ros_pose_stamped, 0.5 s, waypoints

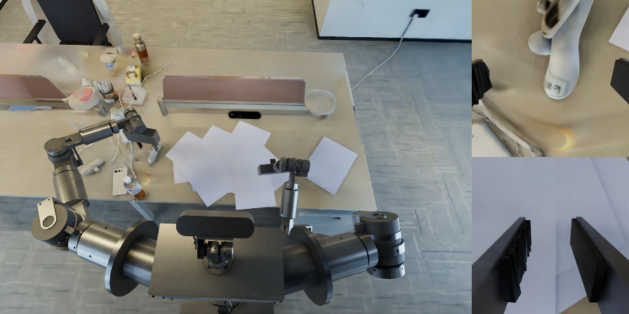R 479 -209 60, 34 5 -94, 15 -99 0, 27. L 583 461 85, 0 0 -100, -16 -99 1, 84. Camera -166 -46 1362, 49 2 -87, 4 -100 0
right_pose: {position: {x: 0.4788, y: -0.2093, z: 0.0601}, orientation: {x: -0.982, y: -0.074, z: -0.173, w: 0.013}}
right_gripper: {position: 0.0274}
left_pose: {position: {x: 0.5832, y: 0.4611, z: 0.0847}, orientation: {x: 0.997, y: -0.081, z: -0.001, w: 0.002}}
left_gripper: {position: 0.0844}

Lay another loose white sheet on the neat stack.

right_pose: {position: {x: 0.4787, y: -0.2107, z: 0.0245}, orientation: {x: -0.982, y: -0.071, z: -0.174, w: 0.013}}
right_gripper: {position: 0.0277}
left_pose: {position: {x: 0.5833, y: 0.4612, z: 0.0848}, orientation: {x: 0.997, y: -0.080, z: -0.001, w: 0.002}}
left_gripper: {position: 0.0849}
